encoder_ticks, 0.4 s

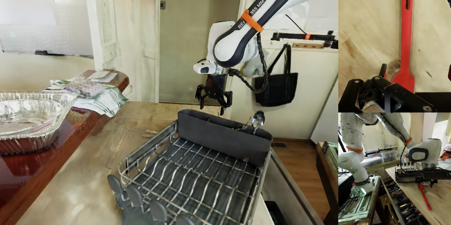R joints 3 20 -18 -126 10 145 -99, 530 -149 102, -2 -1 -100, -97 23 1, 84. Camera 408 603 456, 35 -83 -44, -91 -40 4
2077,2272,1846,612,2157,3697,924,84

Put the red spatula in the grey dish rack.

2069,2277,1853,619,2166,3699,914,84
